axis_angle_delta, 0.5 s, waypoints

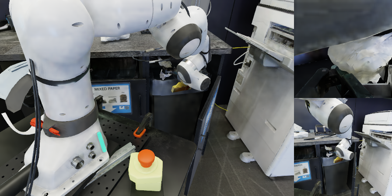R 779 91 -156, 54 83 -14, -82 56 11, 54. Camera -225 -334 339, 72 41 -56, 49 -87 0

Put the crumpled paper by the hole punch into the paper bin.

position: 0.6 0.3 -0.2; rotation: 0.20 0.73 -0.66 1.6; gripper: 8.8
